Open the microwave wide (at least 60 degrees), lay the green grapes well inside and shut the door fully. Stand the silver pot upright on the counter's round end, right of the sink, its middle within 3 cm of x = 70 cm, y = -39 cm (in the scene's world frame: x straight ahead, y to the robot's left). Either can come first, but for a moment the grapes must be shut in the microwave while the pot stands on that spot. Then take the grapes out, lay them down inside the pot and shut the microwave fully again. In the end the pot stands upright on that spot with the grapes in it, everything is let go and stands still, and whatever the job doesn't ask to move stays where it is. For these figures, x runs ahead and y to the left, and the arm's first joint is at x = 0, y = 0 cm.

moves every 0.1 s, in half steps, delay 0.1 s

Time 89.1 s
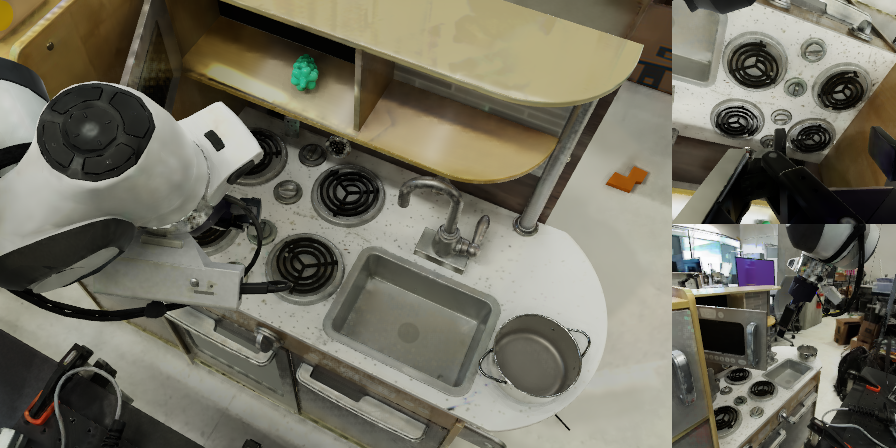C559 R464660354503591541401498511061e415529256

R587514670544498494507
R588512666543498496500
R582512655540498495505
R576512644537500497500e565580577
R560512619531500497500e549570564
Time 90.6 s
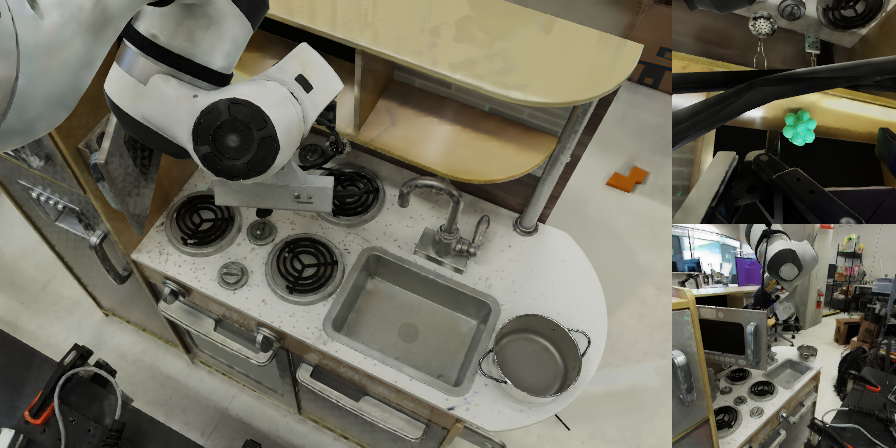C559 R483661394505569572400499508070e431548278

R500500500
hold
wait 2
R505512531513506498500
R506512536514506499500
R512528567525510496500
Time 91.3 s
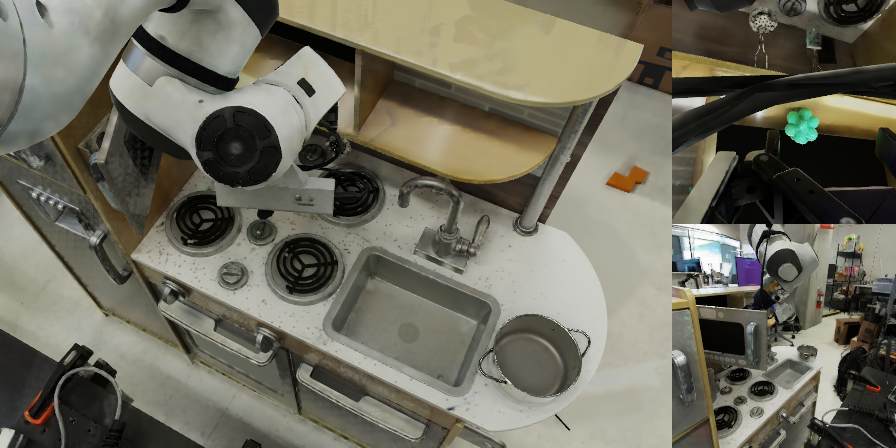C559 R483661396506566575400499510070e432551279

R518540591534512494500
R525550610540516493500
R526556602528512493496
R522558589511506494500e487596571
R515550574503502496494e481582562
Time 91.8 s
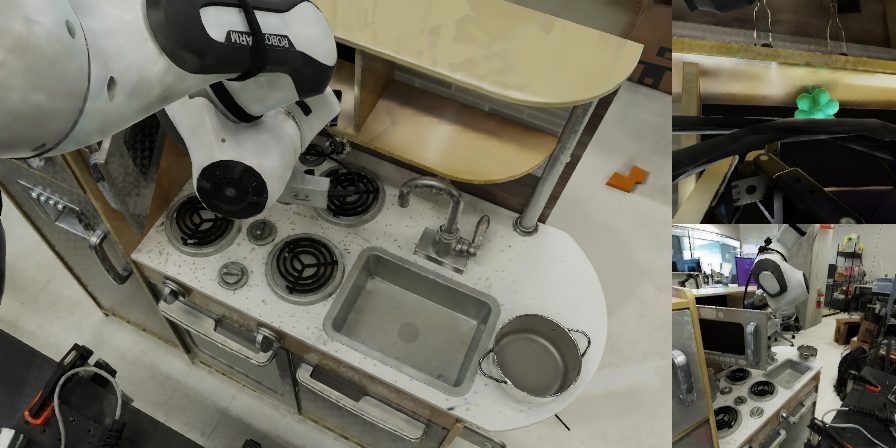C559 R486668411514549586401498517065e434561287

R509536565
R503528551
R503524539
R506524525495502503500
R505524515493502503500
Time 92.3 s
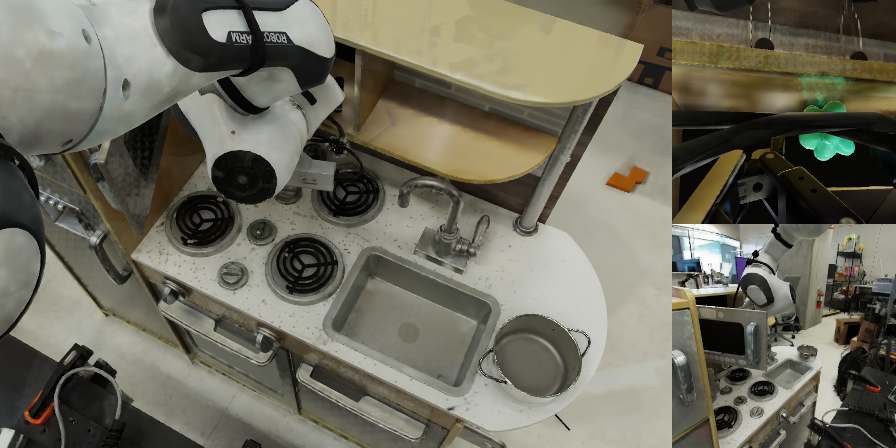C559 R488671421514546588401499516064e433571293

R503522509491502503500
R499522504491502503500
R498520500491502503500
R497518495489502502500
R495518495489502502492
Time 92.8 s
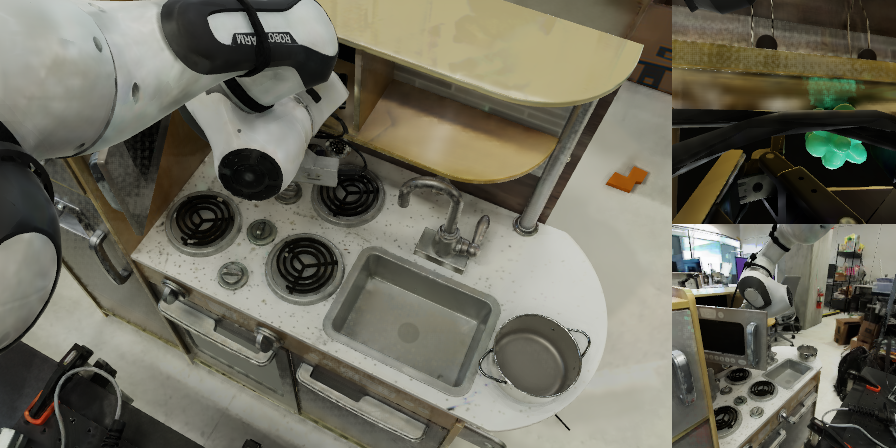C559 R489672423514545588401499516064e433574295

R495516493489502502492
R493516493489502502485
R493514495491502503491
R494510497496502501460
R498506498498502502460
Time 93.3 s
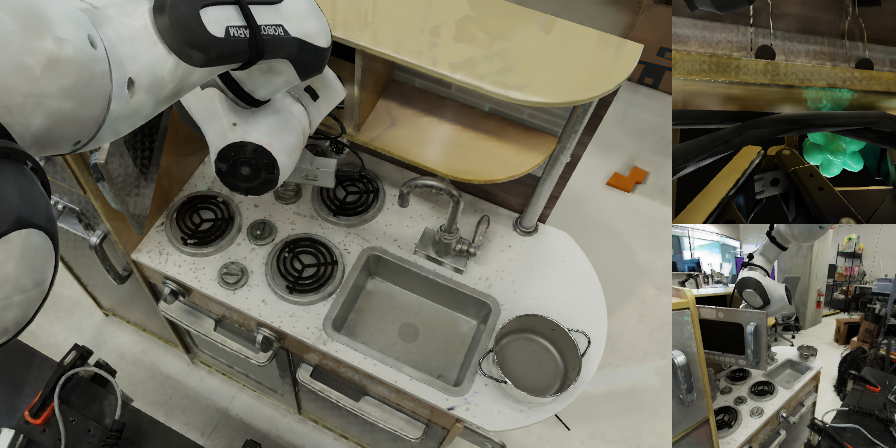C559 R488674422514549586401499517044e432575295

R502502498500500500460
R505502497500500500465
R505502497500500500465
R502502498500500500465
hold
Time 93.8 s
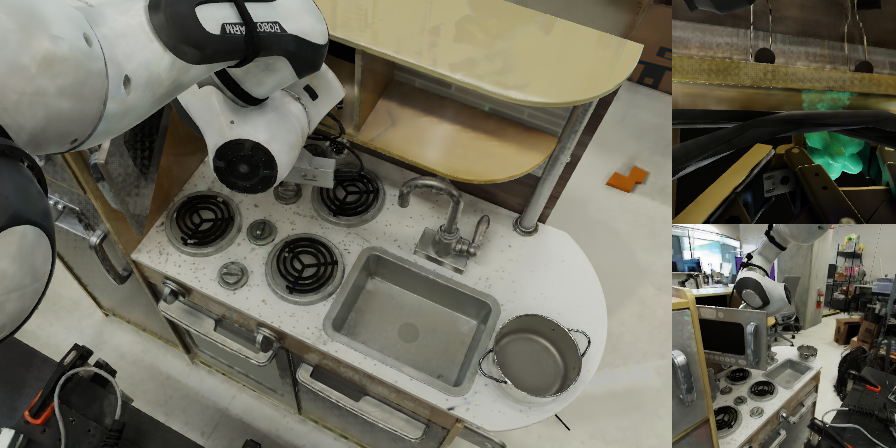C559 R488674422515549586402499518036e432574295

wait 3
R493478472496498501490
R487452447492496501490
R474438396479492504490
R458426352468488506490
R455426319462490509490
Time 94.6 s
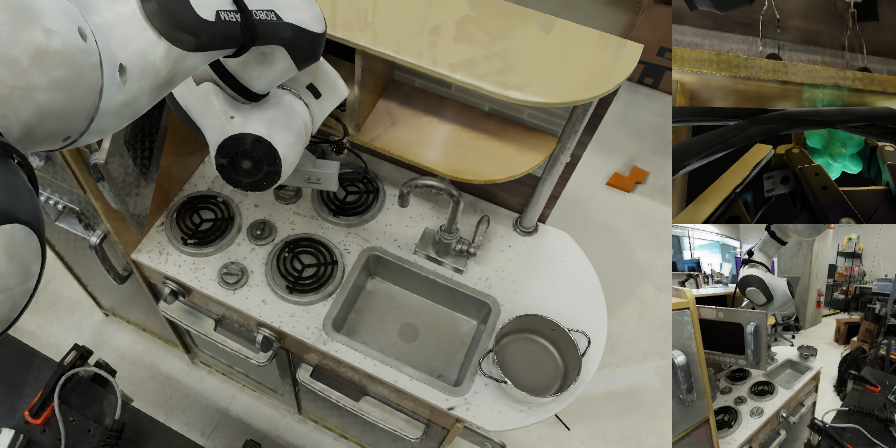C559 R489672414513557581401501515036e432568292

R457432301459494511490
R489466301465510514490
R519500306471526515490
R545528317475536516490
R562544326477542514490
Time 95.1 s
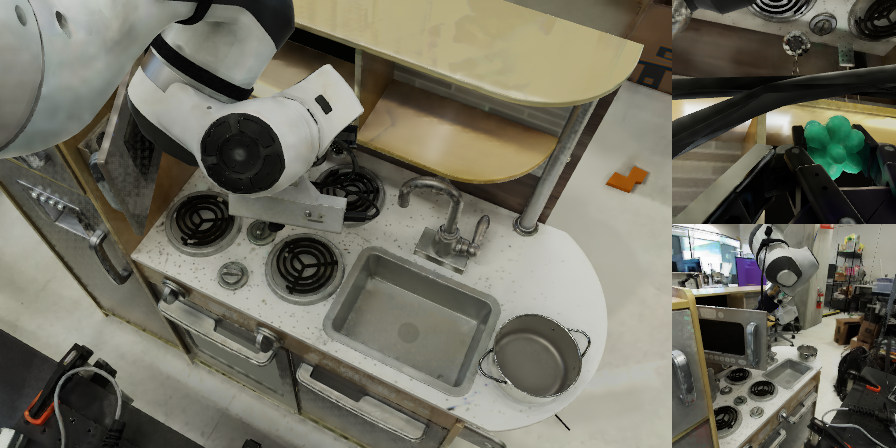C559 R494668384517574565403500525036e432551280

R572546336479544515490
R577542345479546513490
R581540354481546513490e513494484
R584544361482546511490e516500491
R594552375482536511490
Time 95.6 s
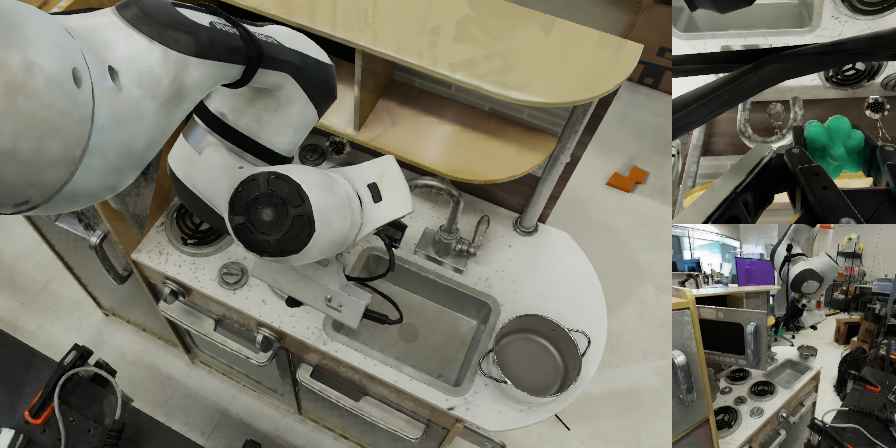C559 R513678356529583547415499553035e437551277

R603562389484526509490
R616570409488510510490
R625576427492500511490
R638576446496492511490
R648578456496488509490
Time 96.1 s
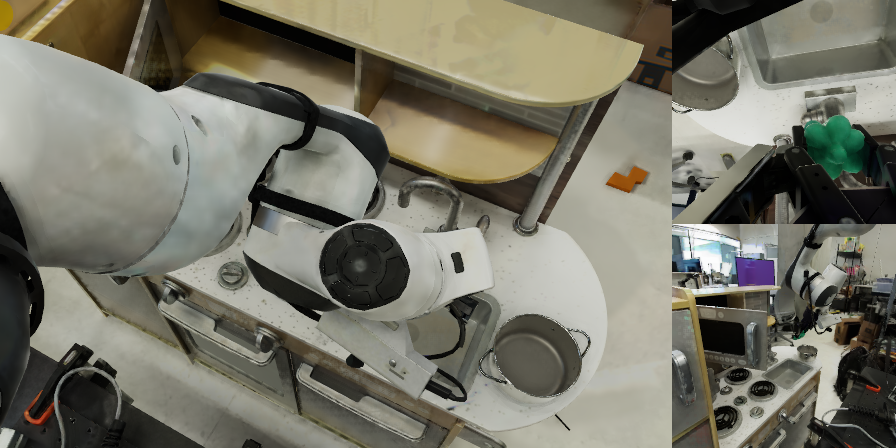C559 R536690336530589536420503560035e446559277

R647578464498486510490
R644578469498486510490
R633572475499486508490
R621568481499488508490
R599556490501490506490
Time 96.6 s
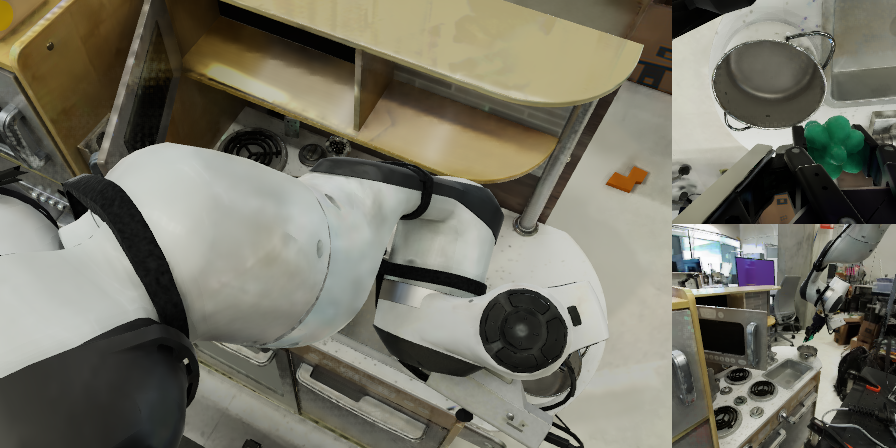C559 R563703326524591534416502554035e458576277

R580546496501490506490
R550528507503494507490
R526514513503496505490
R509504516505496505490
R498500514505498507490
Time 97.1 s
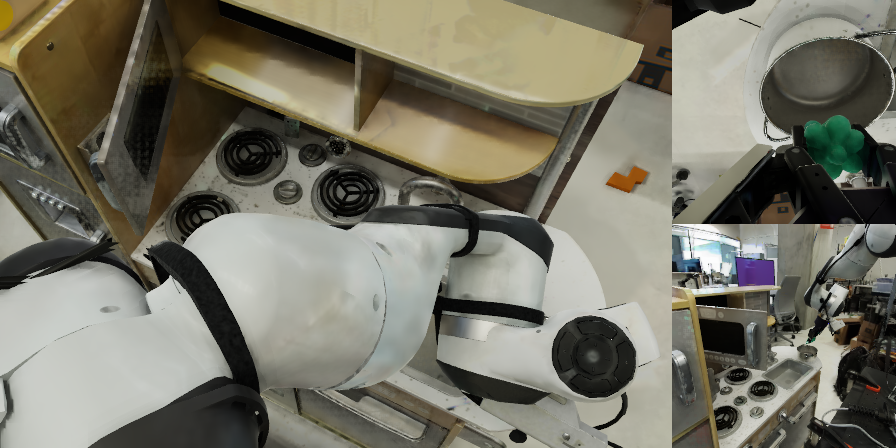C559 R573709325523591533414503551035e464588275

R494498509505498507490
R493496505503498507490
R496496501503498507490
R498498500
hold
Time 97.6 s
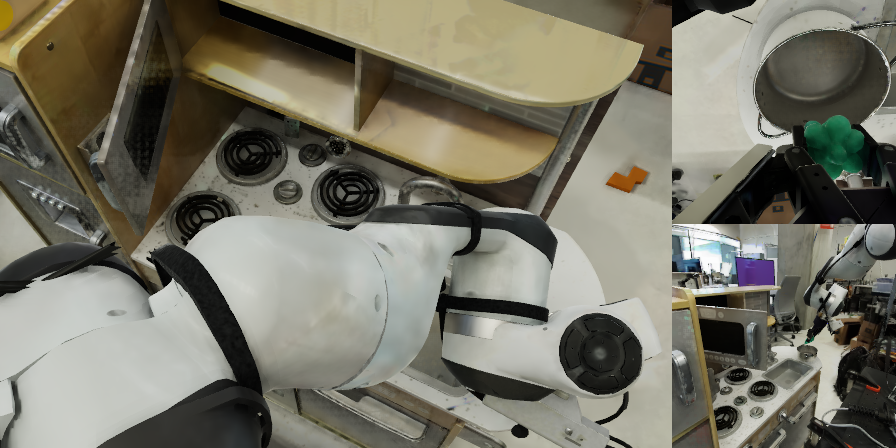C559 R573708326520591535414500550035e465589275

hold
hold
hold
hold
R508528512
R518558524
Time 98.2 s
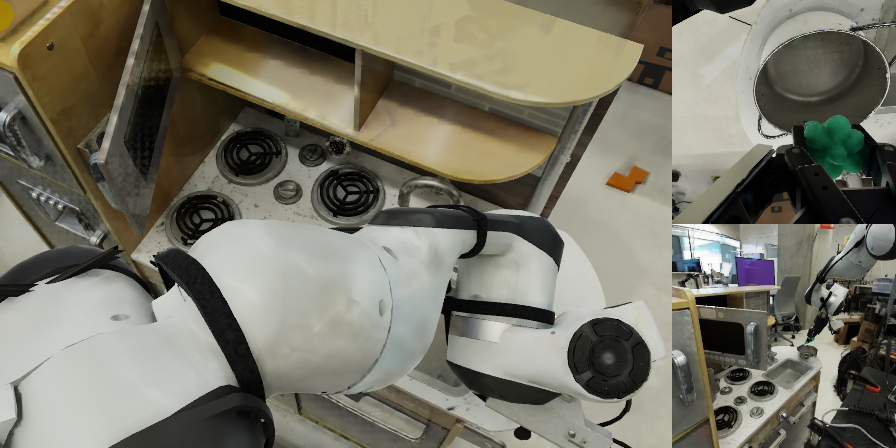C559 R573709326519592535414499550035e465592275

R520584526
R522602526
R516598515
R513584508
R511560504
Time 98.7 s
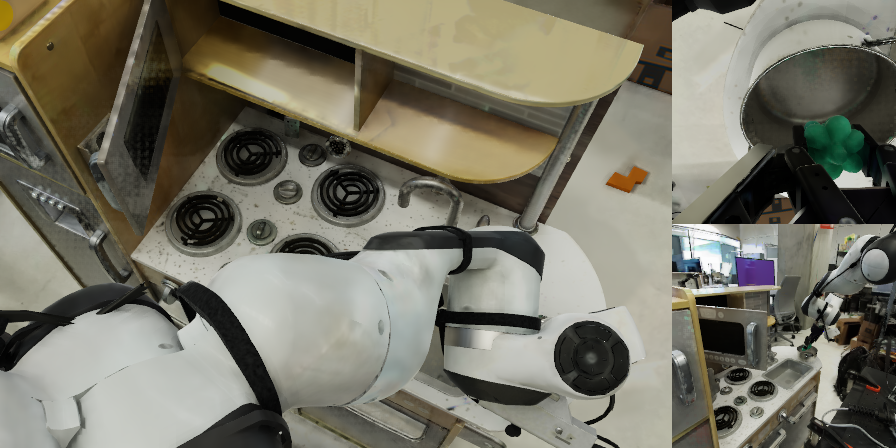C559 R573724329518592534413498550035e467604275

R512540502
R509522504503502494490
R508512503503502494490
R508504503503502494490
R508500503503502494490
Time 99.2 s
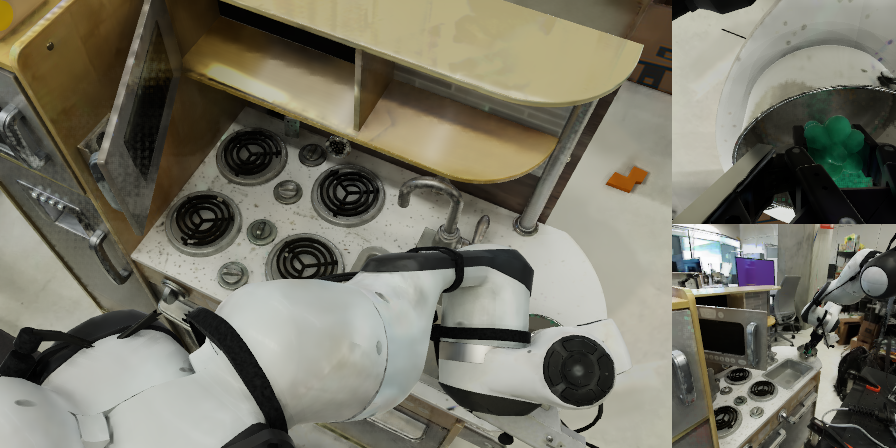C559 R573730328517592534413498550035e467611274

R509500504503502494490
R509500504503502494490
R510500502503502494518
R508500501503502494518
R508502501503502494520
R506502501503502496513
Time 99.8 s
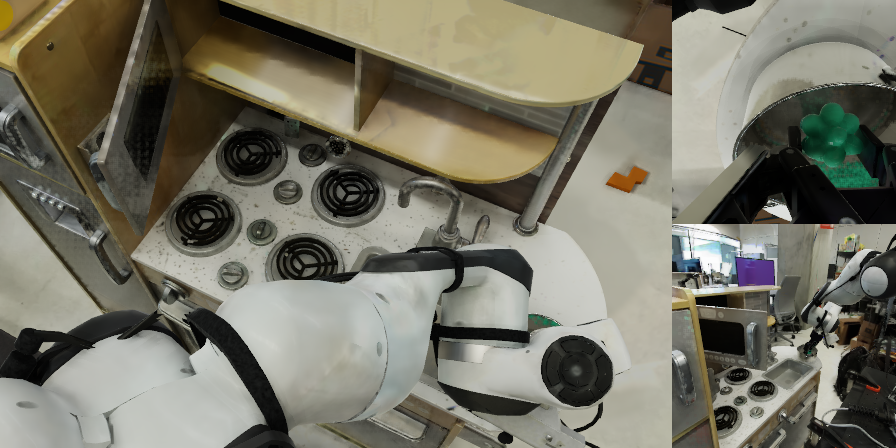C559 R573730329519592534414499551050e467610274

R499460494502500498505
R492416486
R469376480500498500500
R440350475499496504500e477298506
R382354477495492507500e456272506
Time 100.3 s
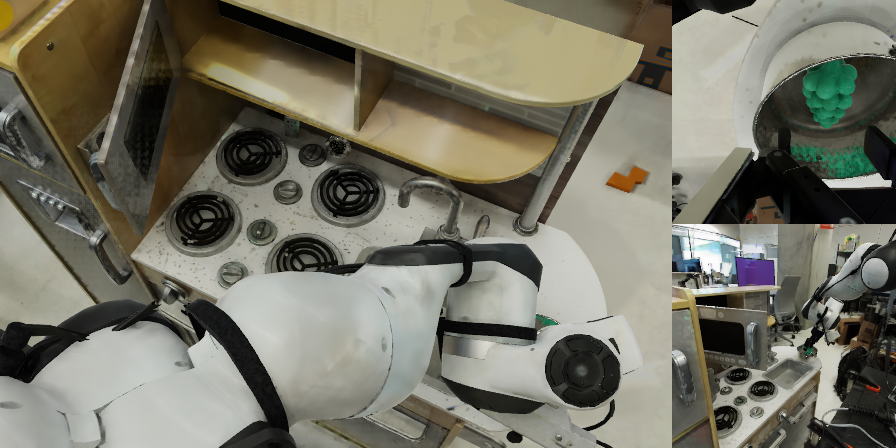C559 R576719328523591536414502551055e466601274

R331368480492488511500
R293388477486484512500
R270402467483484513500
R262412455481484513495
R267408450482484511495
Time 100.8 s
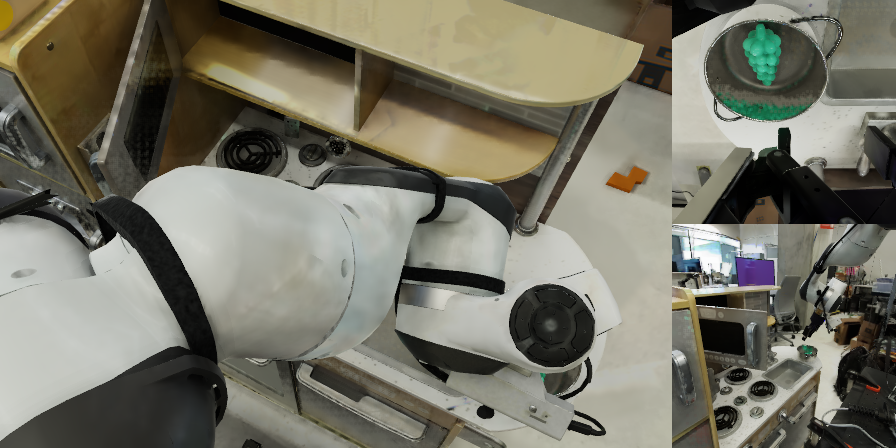C559 R553699331518592535410501544054e456571275

R277400450484484509494
R288394449486484508500
R294392447486486508500
R299392445486488508500
R300392448486490508500
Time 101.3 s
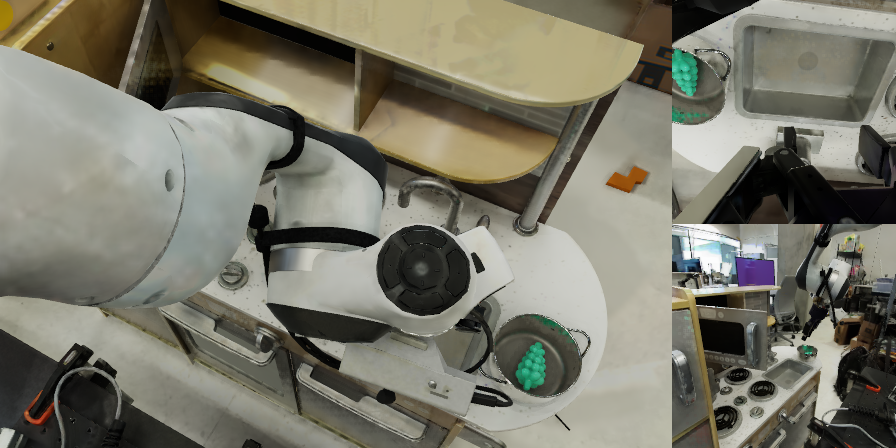C559 R520684330512595529406502533048e438548271

R301394452488490508500
R301396454490492508500
R303400454492492509500
R303402452492492509494
R305404453494492509494
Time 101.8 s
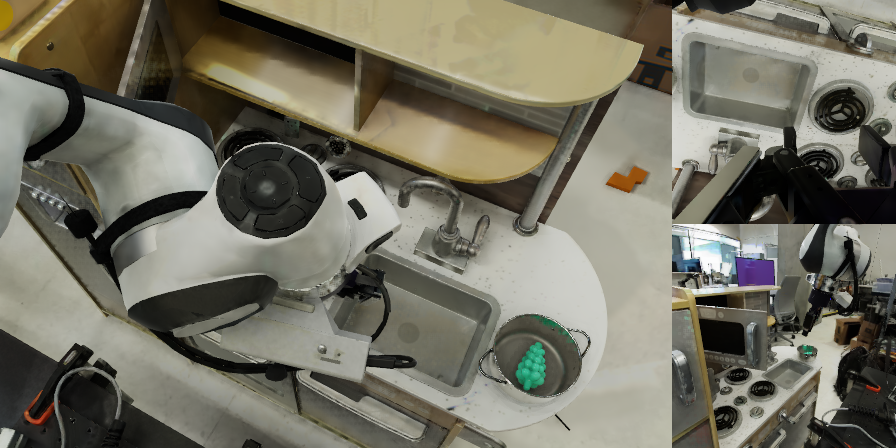C559 R490667330509597522403504523046e420531256

R301414464494500511494
R297424474496508513500
R300450494495526515500
R304470513494540513500
R314492529492550513500
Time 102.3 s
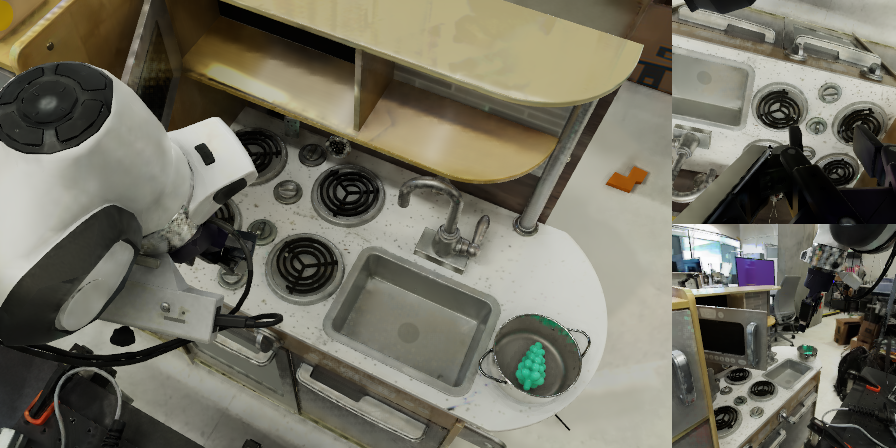C559 R457654334507598521404502527040e411523238

R324506539490558510500
R340512542488560508500
R354514545487560506500
R376516547487556506500
R392516546487554504500
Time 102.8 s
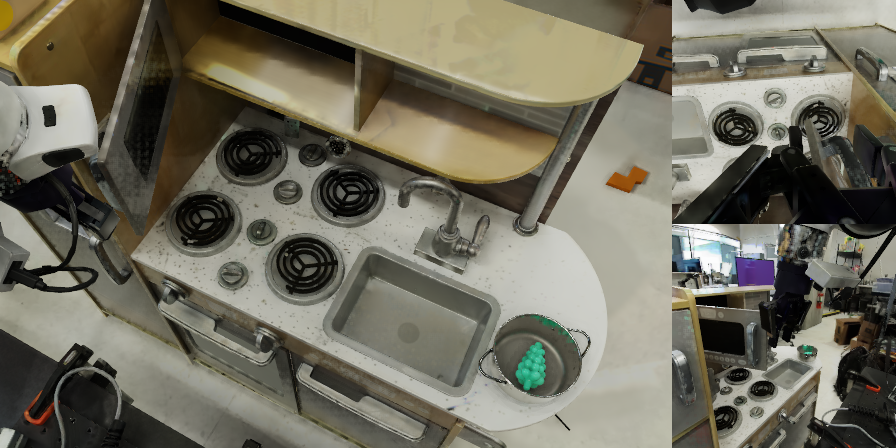C559 R423654346508598517417497556040e406523240

R419516534487546502500
R438514525486538501500
R470512507488526500500
R493508495488518498500
R507506483491512496500
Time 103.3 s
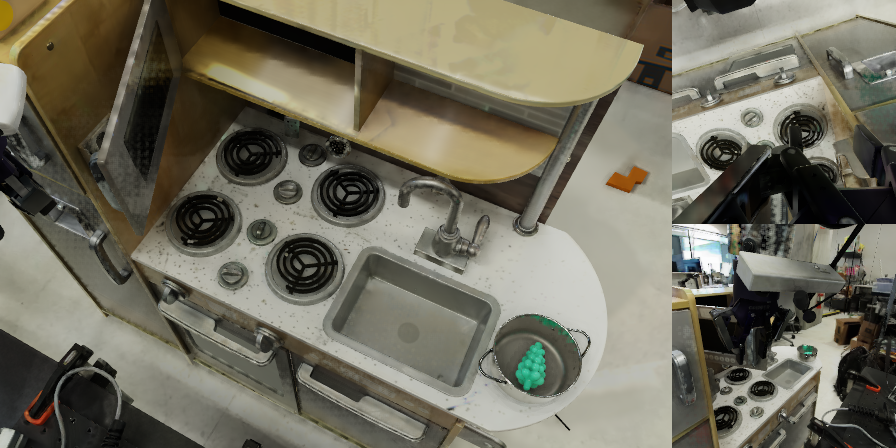C559 R409656354507599513429496570040e403525248

R512504478491510496500
R511504475491508496500
R511504475491508496500
R510502479492506497500
R506500487494504499500
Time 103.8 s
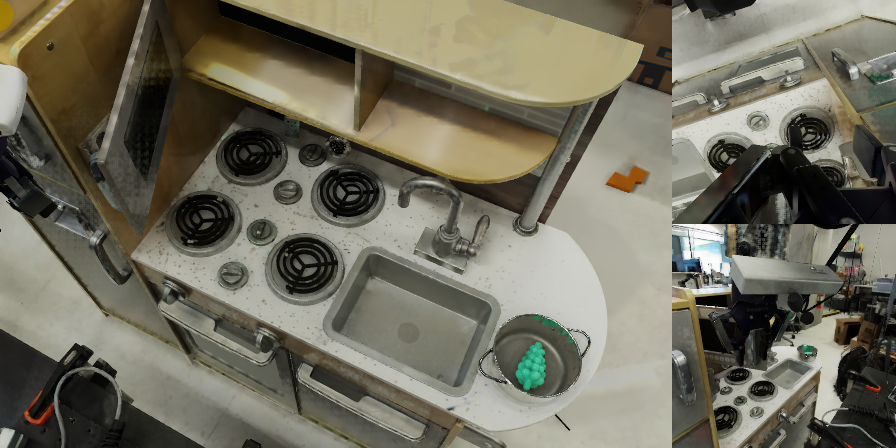C559 R410656352509599510431499573040e403525249

R503498492
R501496496
R498496498
R496498497
hold
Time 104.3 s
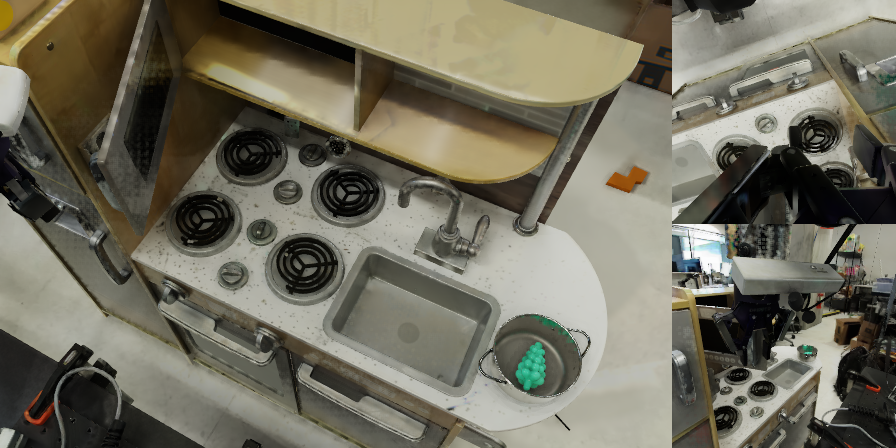C559 R411656352510599508432501573040e404525249

hold
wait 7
R515502507505512495500
R532504514508524489500
R549506523511534486500
R557508533511536482500
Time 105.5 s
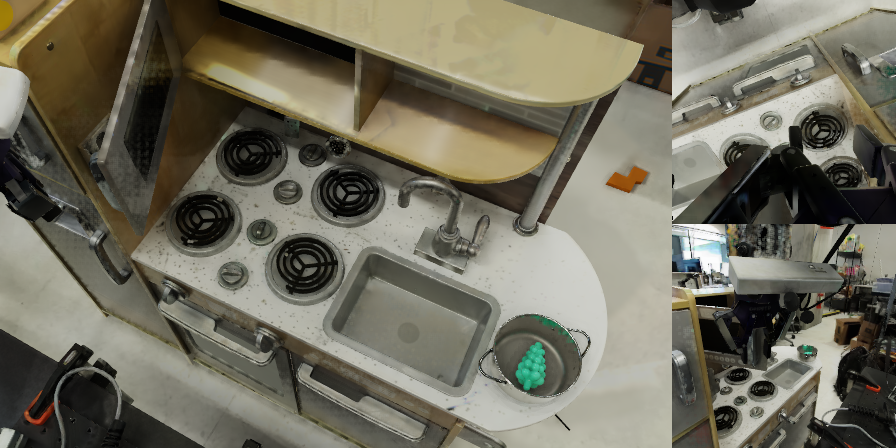C559 R414656352514599509440501580040e404525249

R558510541513538482500
R558514549514538480500
R556518553514538480500
R555520555512538480500
R565520544506520489500
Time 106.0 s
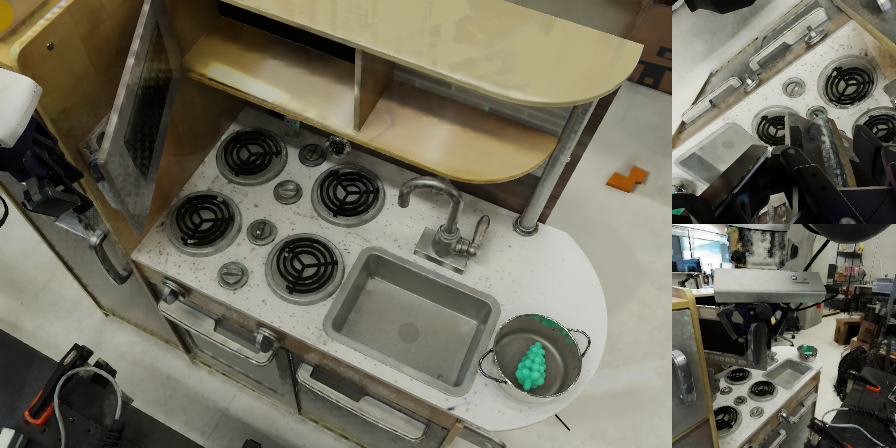C559 R425656356527596511462500593040e405526251

R579518535501502496500
R601516528498484502500
R618514523497474506500
R627514529499468508500
R628516533499464508500
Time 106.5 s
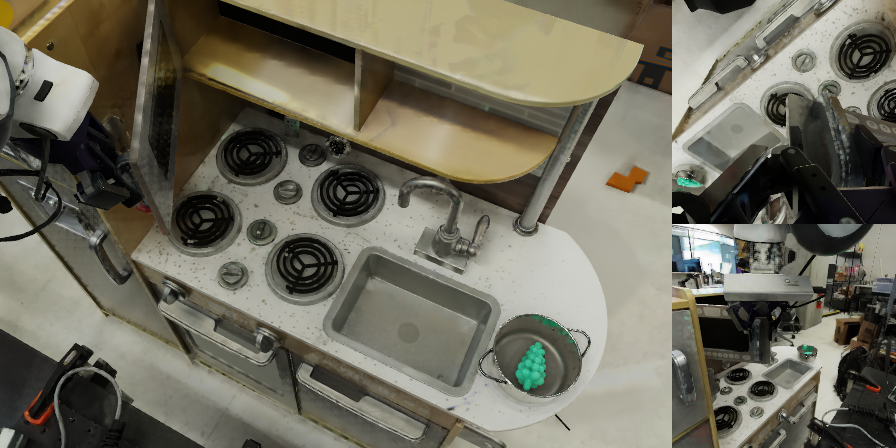C559 R441656357526596511459501591040e408528255

R626516545499462506500
R623518553501460504500
R621520562502460502500
R620522568502460500500
R618522578504462499500
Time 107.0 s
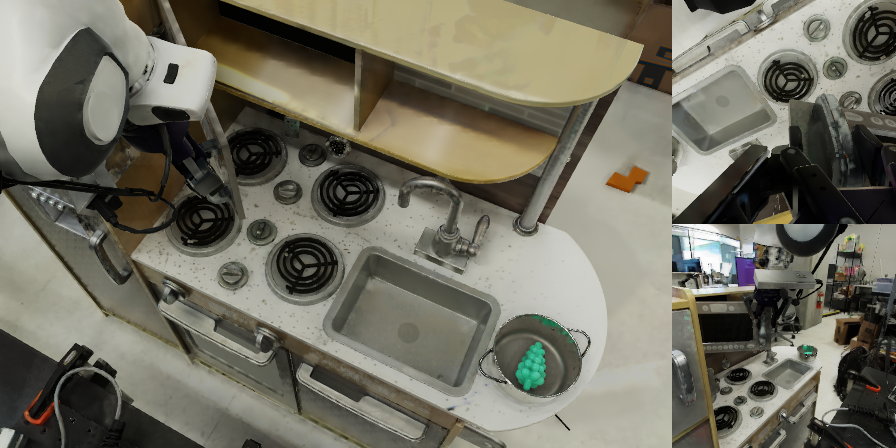C559 R464655362520597514441501581040e415531260

R616522588507462497500
R612524598509462496500
R611524603509462494500
R606526613512462492500
R603526618514462490500
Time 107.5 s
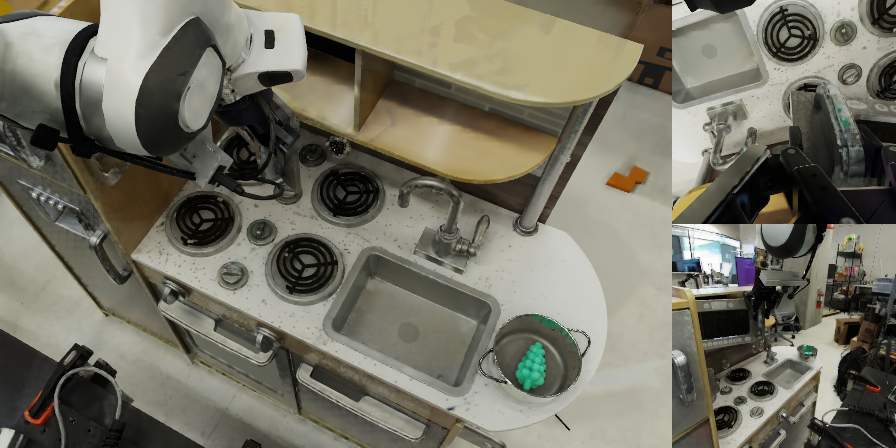C559 R483655373519596520425501566040e424538268

R594526623518462491500
R589528626520464491500
R573528611518470491500
R562526597518474493500
R542526571513482496500
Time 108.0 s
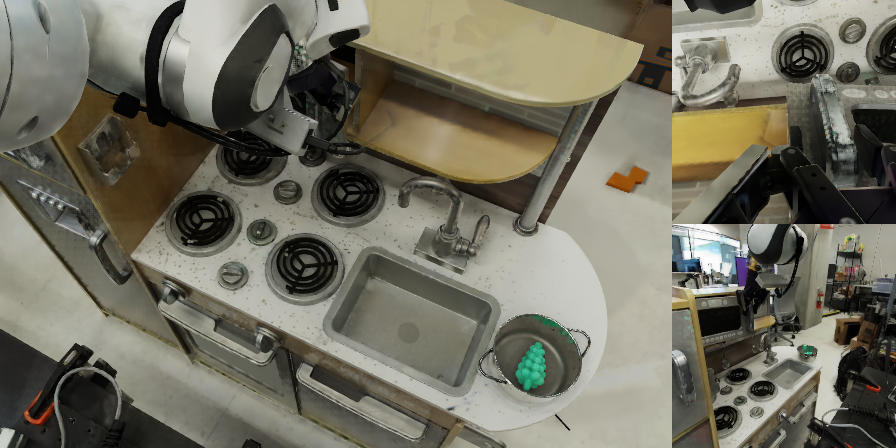C559 R496655390519593531414501551040e432547275

R530524550511488498500
R522520534509494497500
R516518525506496499500
R514518523506496499500
R513520521506496499500
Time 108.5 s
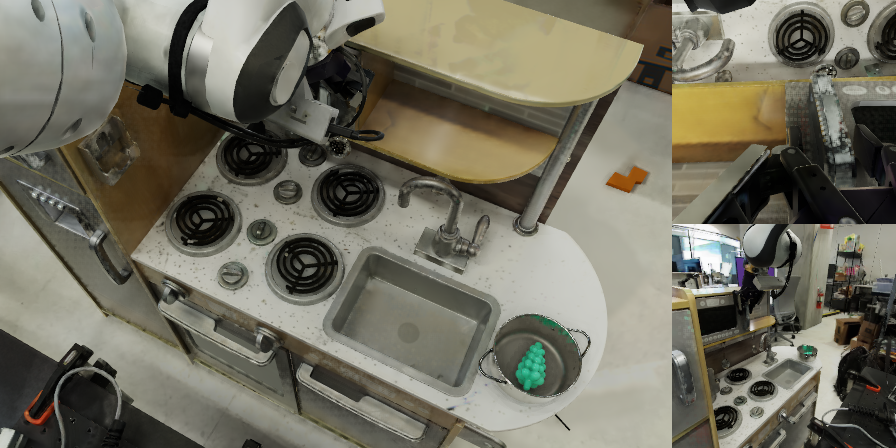C559 R498656394519592533412500548040e435550277

R498520487506496499505
R480516452504498499505
R466498427504500499518
R450484404500500500514
R444460396498500502528
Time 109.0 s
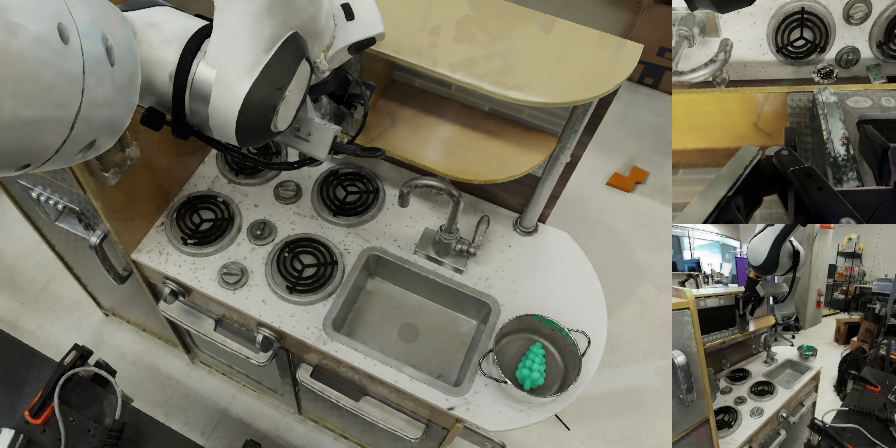C559 R497660391519591537412499547056e435549276

R444444396498500502519
R451442410498500502525
R458448419498500500520
R467466437498500500512
R472480450
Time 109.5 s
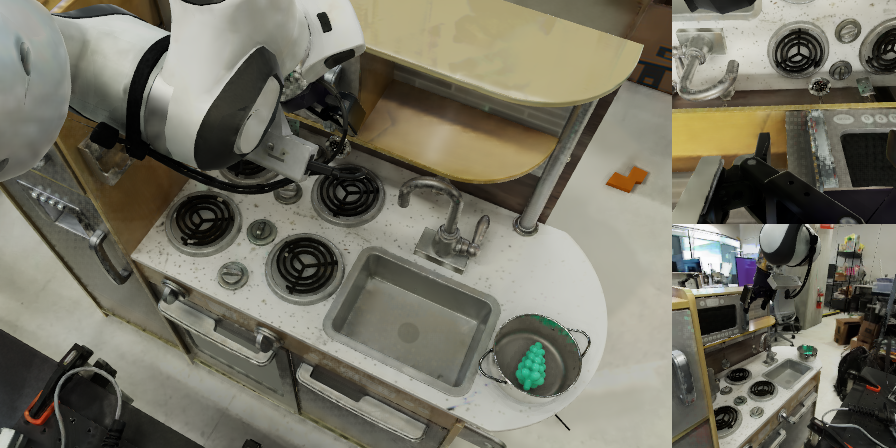C559 R491652380519591537412499547085e431541268

R480490462
R483494469
R487494473
R488492476
R490492478
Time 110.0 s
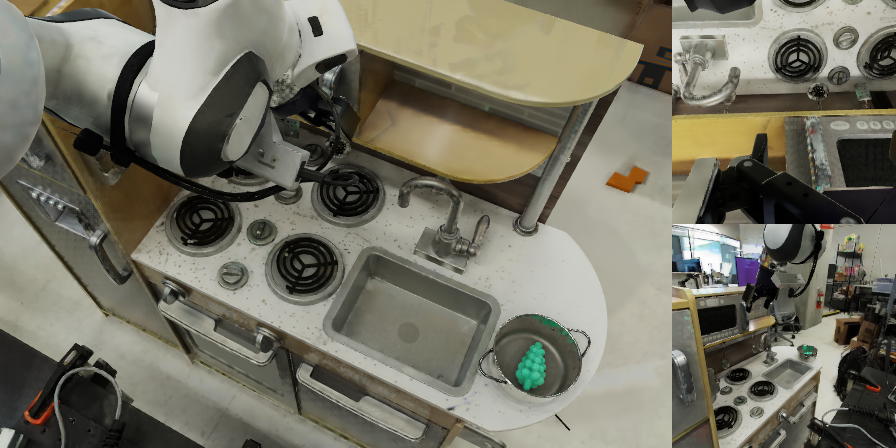C559 R490652378519591536412499547085e429538266

R493492482
R496494489
R499498496
hold
R501504504
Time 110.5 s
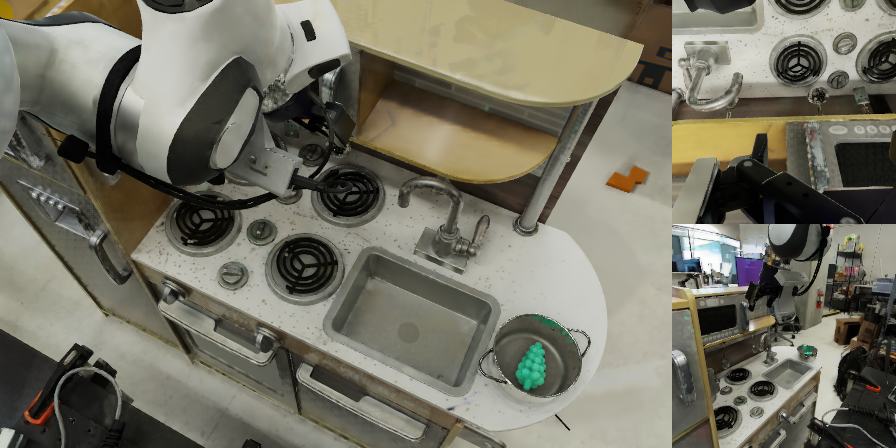C559 R489650375519591536412500547085e428536264

R501504504
R503504507
R503504507
R503504507
R503504507
R503504507
R503504507
R503502507
R503502505
R503500505
R501498504
R501498504
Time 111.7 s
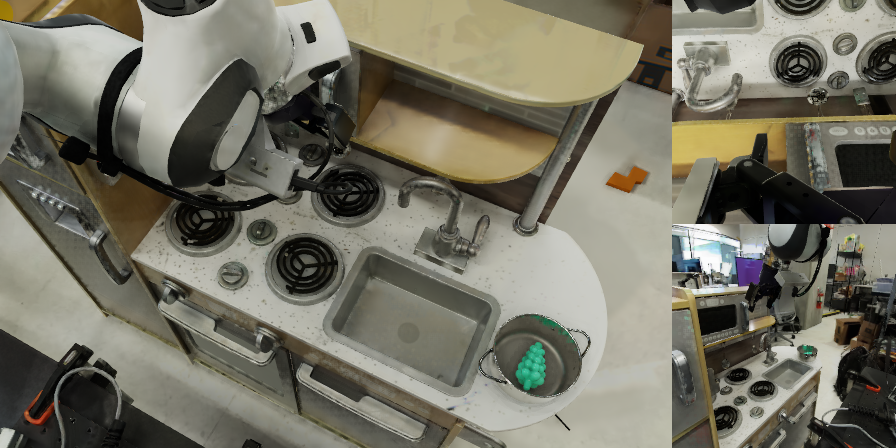C559 R489651375519591536412499547085e428537264

hold
hold
hold
hold
hold
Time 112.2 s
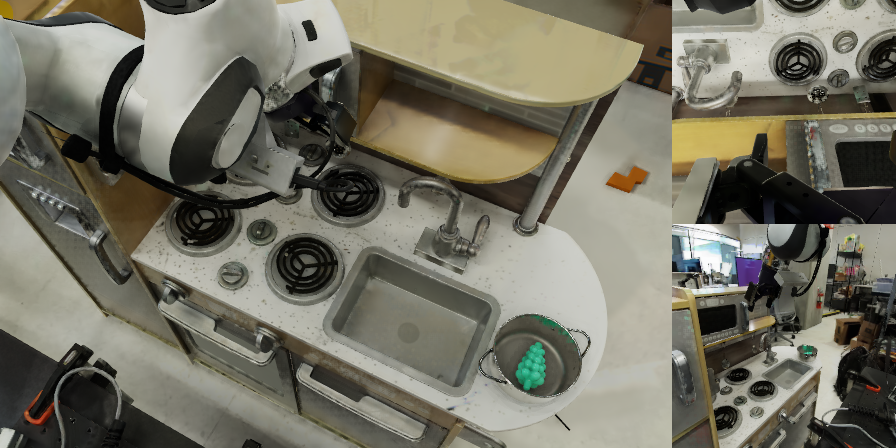C559 R489650376519591536412499547085e428537264

done
